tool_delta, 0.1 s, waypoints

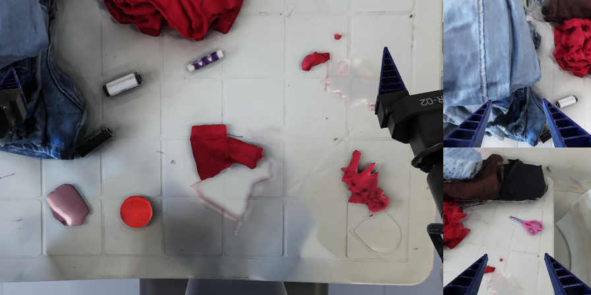R 218 628 67, -14 57 81, 98 -1 18, 73. L -293 648 38, -7 82 57, 100 2 9, 68. Camera 838, -1 100 -7, 100 1 0

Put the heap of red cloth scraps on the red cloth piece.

R475497489502485498501 L457491497506486490499
